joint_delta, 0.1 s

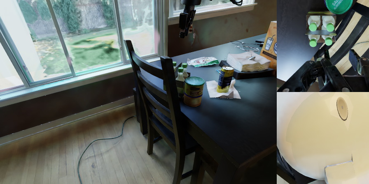R joints -6 13 -3 -101 8 119 -45, 645 -79 330, 11 9 -99, -54 84 2, 41. Camera 98 393 491, 78 -33 -54, -43 -90 -9

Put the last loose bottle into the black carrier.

done
